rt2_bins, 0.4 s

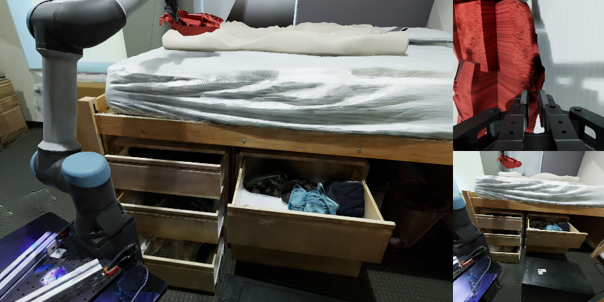R 680 214 1388, 49 19 -85, -79 -31 -53, 10. Camera -354 -686 1432, 75 46 -48, 52 -85 0

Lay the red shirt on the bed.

0 124 132 115 128 128 128 254
